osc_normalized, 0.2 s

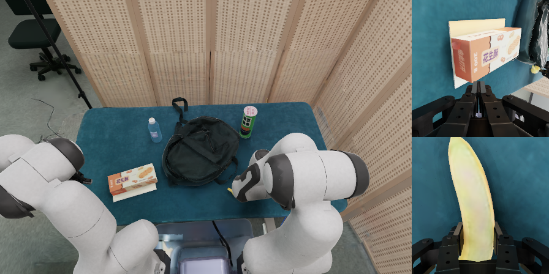R 335 -229 27, 0 0 -100, -77 -64 0, 31. L 328 525 132, 8 -77 -63, 20 -61 77, 1. Camera -106 -11 1138, 56 0 -83, 0 -100 0

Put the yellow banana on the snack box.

[0.001, -0.002, 0.053, 0.000, 0.000, 0.000, 0.26, 0.000, 0.000, 0.000, 0.000, 0.000, 0.000, 0.99]
